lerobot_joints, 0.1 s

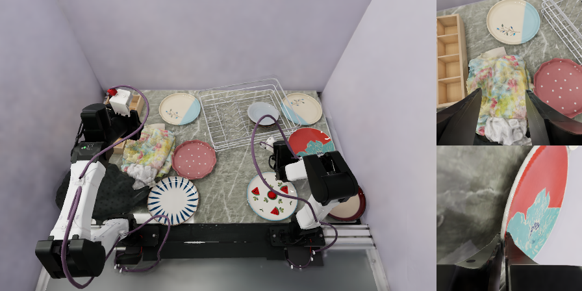R joints 10 97 26 26 32 -50, 335 -354 26, 71 -41 -58, 37 -48 79, 6. L joints 2 59 59 -27 16 8, 326 281 280, 87 -23 -43, -26 -97 0, 54. Camera -174 3 955, 52 -2 -85, -1 -100 2
{"right_j1.pos": 10.1, "right_j2.pos": 97.0, "right_j3.pos": 25.9, "right_j4.pos": 26.3, "right_j5.pos": 32.4, "right_j6.pos": -49.8, "right_grip.pos": 7, "left_j1.pos": 1.9, "left_j2.pos": 59.1, "left_j3.pos": 59.1, "left_j4.pos": -27.2, "left_j5.pos": 15.6, "left_j6.pos": 8.0, "left_grip.pos": 62}

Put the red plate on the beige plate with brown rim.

{"right_j1.pos": 9.3, "right_j2.pos": 88.3, "right_j3.pos": 26.5, "right_j4.pos": 17.4, "right_j5.pos": 31.6, "right_j6.pos": -50.8, "right_grip.pos": 0, "left_j1.pos": 1.9, "left_j2.pos": 59.1, "left_j3.pos": 59.1, "left_j4.pos": -27.2, "left_j5.pos": 15.6, "left_j6.pos": 8.0, "left_grip.pos": 62}
